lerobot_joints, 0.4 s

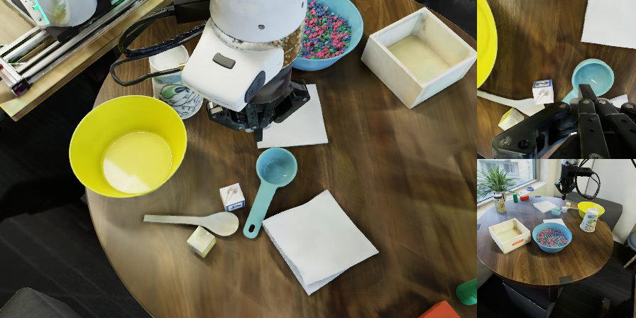R joints 7 28 -20 -77 10 106 22, 702 -95 123, 3 1 -100, 59 81 2, 0. Camera 881 -328 615, -30 33 -89, 74 67 0
{"j1.pos": 6.8, "j2.pos": 28.5, "j3.pos": -19.7, "j4.pos": -77.0, "j5.pos": 10.2, "j6.pos": 106.4, "j7.pos": 22.3, "grip.pos": 0}

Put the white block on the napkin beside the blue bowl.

{"j1.pos": 5.6, "j2.pos": 34.2, "j3.pos": -22.7, "j4.pos": -69.3, "j5.pos": 13.7, "j6.pos": 101.0, "j7.pos": 41.6, "grip.pos": 57}
